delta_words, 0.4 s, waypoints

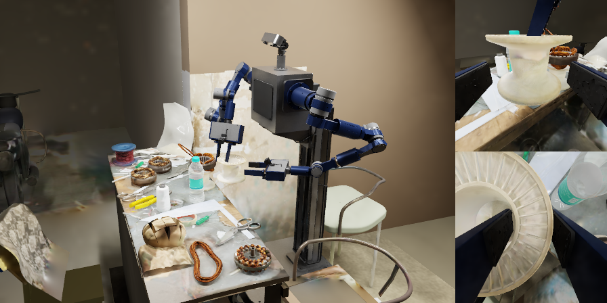R -25 693 1786, -15 93 -34, -91 0 42, 39. L 100 721 1744, -96 5 26, 26 0 97, 86. Camera 897, 0 34 94, 100 0 0

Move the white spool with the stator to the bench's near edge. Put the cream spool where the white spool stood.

R close 39 L left 69 down 4 away 17 tipaway 0
